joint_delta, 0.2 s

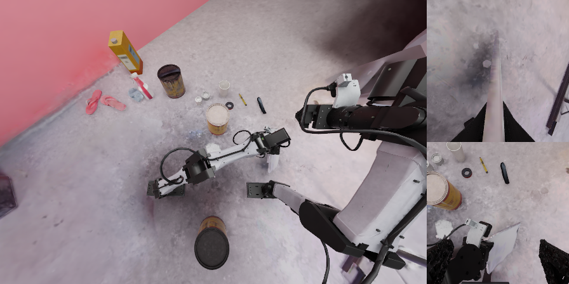R joints -13 78 110 -90 -6 -12, 270 -323 541, 54 -1 -84, 0 -100 1, 94. L joints -67 143 129 -41 8 -57, 220 -303 268, 9 -57 -81, -26 -80 54, 10. Camera 64 0 907, 29 2 -96, 2 -100 -2

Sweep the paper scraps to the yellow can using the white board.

R500500500500500500501 L495518500582541511490
